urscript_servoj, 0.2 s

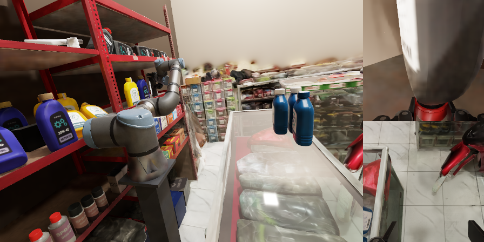R joints -72 -54 -113 -76 81 15, 381 -453 255, 47 -2 -88, 1 -100 2, 88. L joints 96 1 -39 17 47 14, 915 811 216, 61 75 25, -78 63 0, 39. Camera -464 40 178, 89 36 -27, 32 -93 -16
servoj([-1.2585, -0.9498, -1.9660, -1.3334, 1.4093, 0.2595]) # right
rq_move(0) # right
servoj([1.6822, 0.0178, -0.6745, 0.3041, 0.8241, 0.2399]) # left
rq_move(141) # left

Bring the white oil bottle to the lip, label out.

servoj([1.6305, -0.0087, -0.5913, 0.1335, 0.6154, 0.3916]) # left
rq_move(254) # left
